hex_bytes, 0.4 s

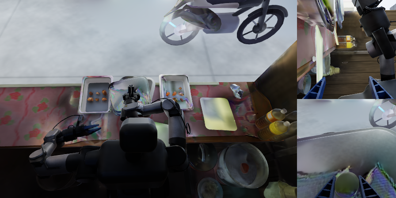R -101 1115 676, -6 46 88, 100 0 7, 32. L -319 1119 389, 95 0 30, 0 -100 -1, 60. Camera 1292, 2 88 48, 100 -2 0

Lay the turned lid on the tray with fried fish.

77C9618924D781B992FFF800800800800800800676
